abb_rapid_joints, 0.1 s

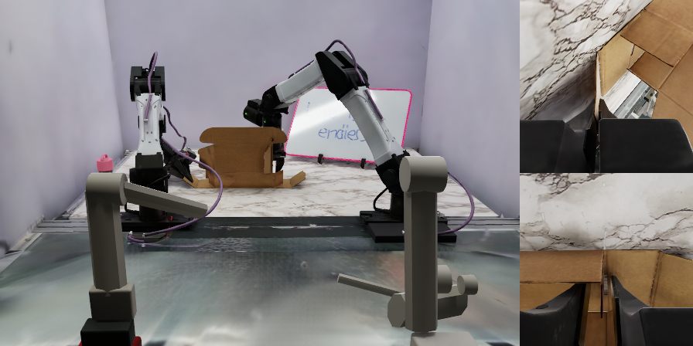R joints 44 128 99 -47 14 44, 338 5 24, 32 0 -95, -3 -100 -1, 21. L joints 9 137 95 -77 45 28, 318 257 19, -24 -74 -63, 1 -65 76, 1. Camera -1078 50 461, 96 -1 -29, -1 -100 0
T_ROB_R: MoveAbsJ [44.1,128.0,98.5,-46.5,13.7,44.1], vmax, fine, tool0;
T_ROB_R: g_MoveTo 20.9;
T_ROB_L: MoveAbsJ [9.2,137.4,95.0,-77.2,44.5,28.1], vmax, fine, tool0;
T_ROB_L: g_MoveTo 0.8;

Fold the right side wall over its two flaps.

T_ROB_R: MoveAbsJ [41.8,130.1,105.3,-55.0,9.0,41.6], vmax, fine, tool0;
T_ROB_R: g_MoveTo 38.6;
T_ROB_L: g_MoveTo 0.0;
